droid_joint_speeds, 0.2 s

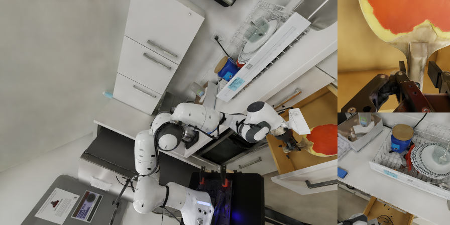R joints -50 63 6 -105 -3 157 -145, 390 -332 -204, -7 20 -98, -98 -19 3, 39. Camera -13 -764 542, 50 85 -15, 31 -34 -89

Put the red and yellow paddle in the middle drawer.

[-0.07, 0.59, 0.05, 0.61, -0.21, -0.04, 0.06, 1.00]
